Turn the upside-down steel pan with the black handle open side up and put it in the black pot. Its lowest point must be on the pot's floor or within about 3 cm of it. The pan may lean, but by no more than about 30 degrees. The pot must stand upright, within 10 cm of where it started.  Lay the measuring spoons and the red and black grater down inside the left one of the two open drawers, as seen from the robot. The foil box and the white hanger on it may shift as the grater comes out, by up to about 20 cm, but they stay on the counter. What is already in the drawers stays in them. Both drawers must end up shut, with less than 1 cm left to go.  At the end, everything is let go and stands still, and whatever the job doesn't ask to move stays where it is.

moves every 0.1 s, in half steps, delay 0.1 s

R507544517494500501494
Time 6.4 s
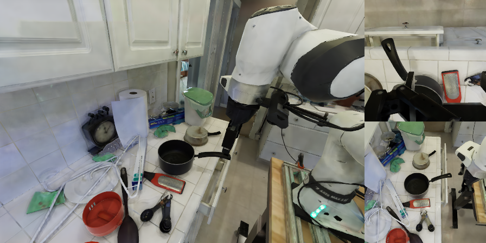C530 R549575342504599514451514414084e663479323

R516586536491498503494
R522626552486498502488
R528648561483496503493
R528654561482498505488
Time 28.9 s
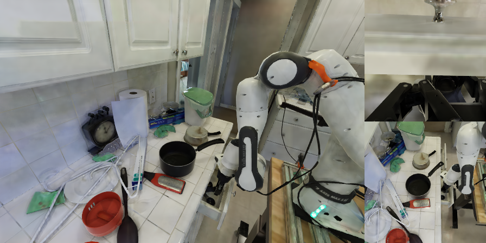C530 R565684376490599503457498410043e586519372

R487504494500498507490
R491502496501498506514
R494500498501498506514
R494500498501498506514
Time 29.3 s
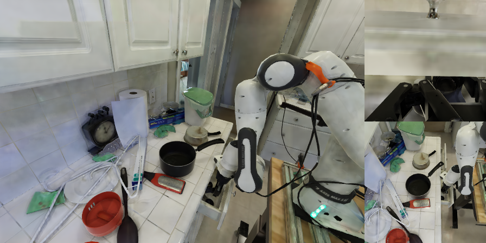C530 R564685375489599503457498410046e585520373

R498500499499500504508
hold
hold
hold
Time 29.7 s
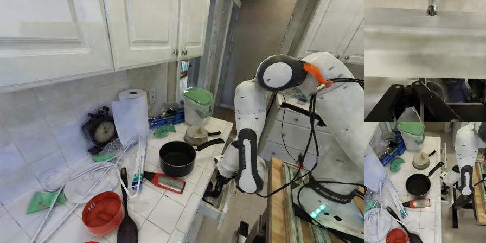C530 R564685375487599503458497409057e585521374

hold
hold
hold
hold
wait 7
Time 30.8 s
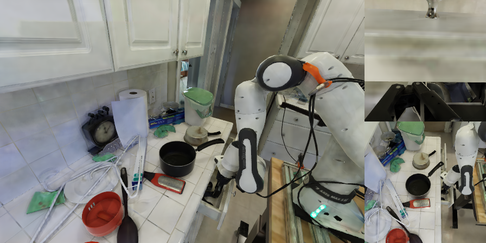C530 R564685375487599503457497410056e587520374

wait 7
R504452498
R511406495497498500500
R513366492
R515340486
R514328483
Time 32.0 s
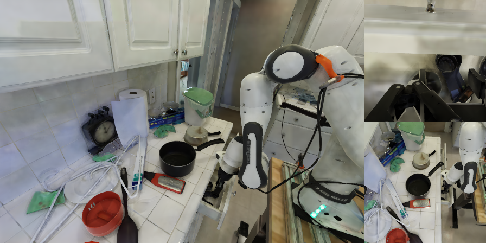C530 R563673375485599503459497409056e594509370

R511324481499500494500
R497336473
R484348464503500495500
R453374445503500500500
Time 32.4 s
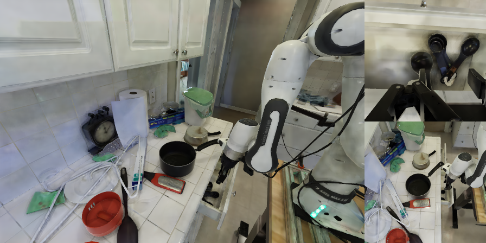C530 R562650373486599503460497408056e610490357

R428396428502498501500
R405424419500498503500
R390444423500496503500
R375464435502496504511
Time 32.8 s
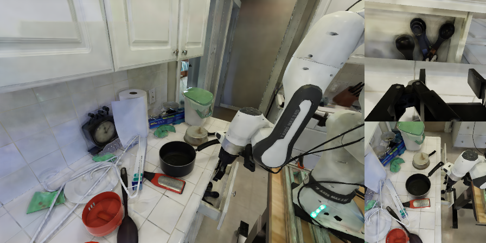C530 R551636361483598505462498407056e620482345

R361478444503494502511
R352492453506494502519
R344506457507494500511
R362518482506494499513
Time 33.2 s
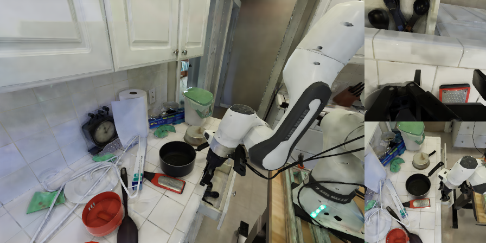C530 R532630352478597505466497406075e617483341

R381524503507496497505
R409528532505498496500
R431526547503500495500
R446522557502500494500
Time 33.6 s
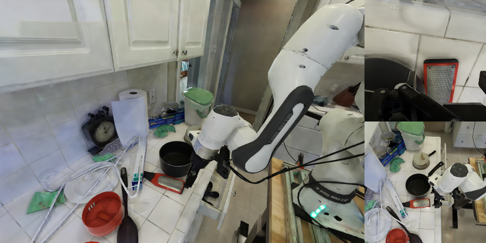C530 R519631352476597507467499405080e610486341

R451520563502498494500
R459518552500498493500
R463516543499498494500
R474516516499498494500
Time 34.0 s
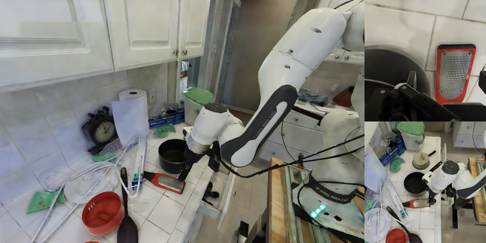C530 R514631361477597508467500405080e607488343

R483516496
R503512458499498494500
R516510428
R517508434
